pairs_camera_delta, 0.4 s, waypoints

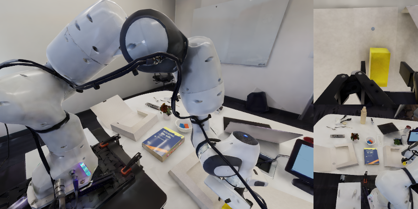R 293 416 522, 5 93 38, -56 -28 78, 58. Camera 644, -2 -90 -44

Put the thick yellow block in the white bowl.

position x=+7 y=+7 z=+2 rotation rx=+0.3 ry=+0.3 rz=-1.0 grip=-1
